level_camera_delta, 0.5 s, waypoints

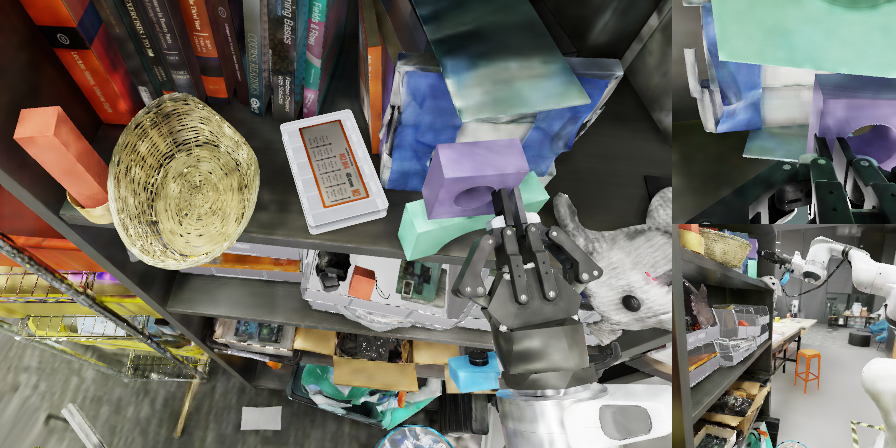R 160 349 206, -13 -25 96, -99 2 -13, 9. Camera 858, 0 89 46, 100 0 0

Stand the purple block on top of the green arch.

R500511502500501500491
